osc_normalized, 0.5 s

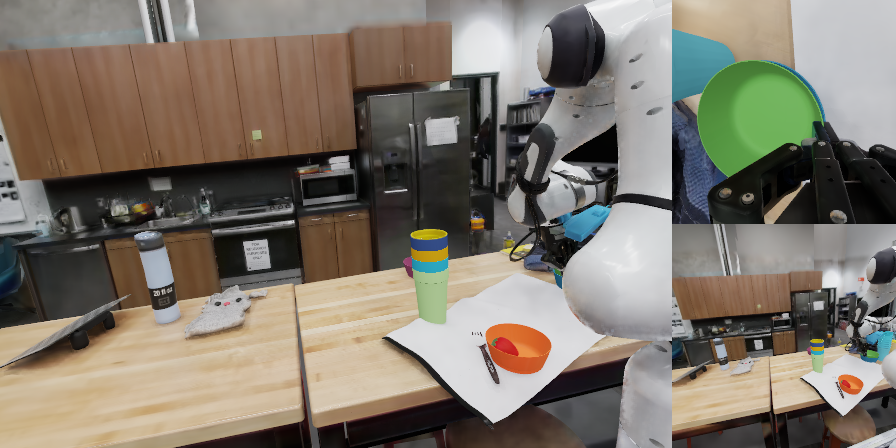R 457 -356 66, -4 -30 -95, -19 94 -29, 3. Camera -222 447 479, 94 -24 -24, -27 -96 -10

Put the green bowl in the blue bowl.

[0.001, -0.002, -0.001, 0.000, 0.000, 0.000, 0.45]
